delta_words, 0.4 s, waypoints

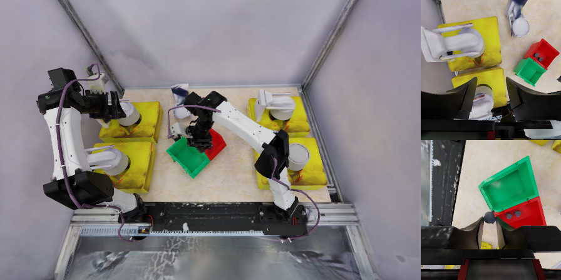R -67 678 350, -43 87 -26, -35 11 93, 30. L -397 567 449, 17 75 64, 98 -9 -15, 68. Camera 857, -3 87 49, 100 3 0

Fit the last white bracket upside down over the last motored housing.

R right 154 up 45 near 11 tipnear 9 cw 28 tipright 7 close 30 L right 80 down 44 away 141 tipnear 1 ccw 8 tipleft 5 close 1
